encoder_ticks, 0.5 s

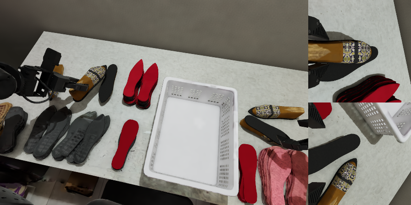R joints -7 -50 -13 -101 12 45 80, 499 -464 144, 43 30 -85, 72 -68 12, 104. L joints -3 68 13 -109 73 74 1, 473 426 141, 50 -13 -86, -24 -97 1, 48. Camera 164 -8 801, 42 12 -90, 27 -96 0
1972,1481,1898,896,2182,2563,2954,104,2011,2820,2190,812,2878,2894,2059,48

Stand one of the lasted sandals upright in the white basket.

1624,1423,2326,1160,2326,2354,3111,99,1924,2923,2113,634,3091,2897,2126,5
